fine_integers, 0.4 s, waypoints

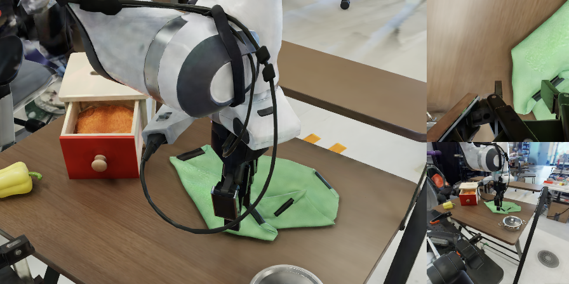R 612 15 46, 0 0 -100, 85 52 0, 49. Camera 210 -402 594, 52 61 -59, 76 -65 0
61227,1453,4568,-15390,-27363,48,4948

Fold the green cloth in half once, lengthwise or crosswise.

60678,1030,1289,-15391,-27348,30,5024
